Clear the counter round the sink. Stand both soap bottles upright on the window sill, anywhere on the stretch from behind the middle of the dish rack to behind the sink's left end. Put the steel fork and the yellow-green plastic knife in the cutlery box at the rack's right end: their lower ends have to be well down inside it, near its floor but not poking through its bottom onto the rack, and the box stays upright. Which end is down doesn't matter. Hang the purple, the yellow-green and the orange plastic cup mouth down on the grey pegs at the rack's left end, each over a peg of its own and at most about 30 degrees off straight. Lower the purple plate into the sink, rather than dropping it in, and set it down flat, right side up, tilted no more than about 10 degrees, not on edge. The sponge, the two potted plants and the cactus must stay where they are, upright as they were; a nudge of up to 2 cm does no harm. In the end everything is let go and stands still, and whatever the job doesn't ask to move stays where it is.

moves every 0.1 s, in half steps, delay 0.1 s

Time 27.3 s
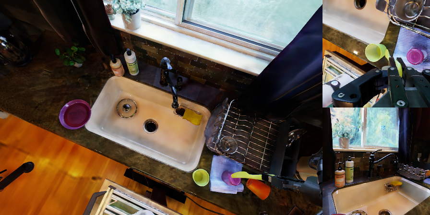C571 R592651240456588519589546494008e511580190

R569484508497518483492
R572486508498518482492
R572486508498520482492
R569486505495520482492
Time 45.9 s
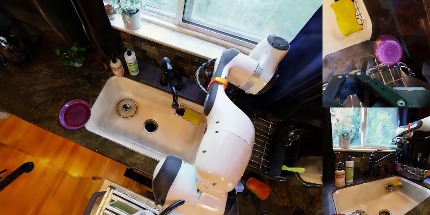C571 R584678333500600500571500570087e519612233

R497416501
R502462504
R503492502
R502506501
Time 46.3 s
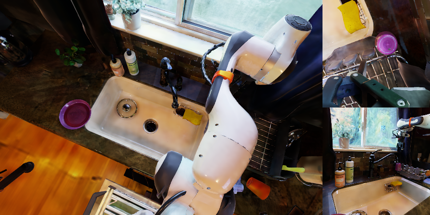C571 R584664333499600500571501570090e520617236

hold
hold
hold
hold
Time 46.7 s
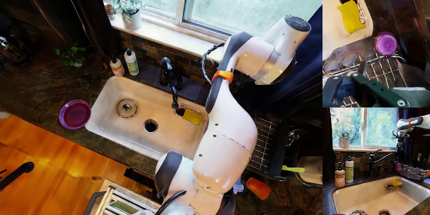C571 R584664333499600500571501570090e520616235

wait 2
R515500478498498496462
R530498455496496495462
R540496438496496492465
R540498438496496492476
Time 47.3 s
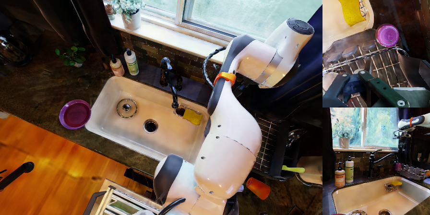C571 R588664327502600498570500572071e520611232

R537502441494496491486
R537502441493496493500
R539498439494496494500
R539496442496496492500
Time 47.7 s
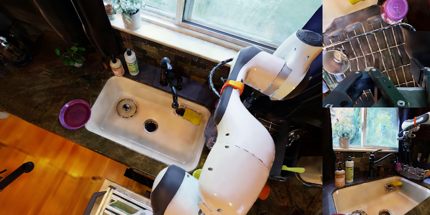C571 R596664314507600493568500573052e518602225

R537498441494494491500
R537498441494494491500
R537500441496496492500
R539498439496496492500
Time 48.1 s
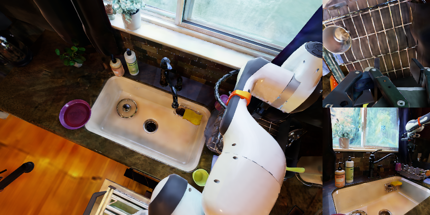C571 R605663302513599489565499576052e517596219

R537498441494496491500
R536498442494496491500
R536500442496494492500
R539498439494494494500
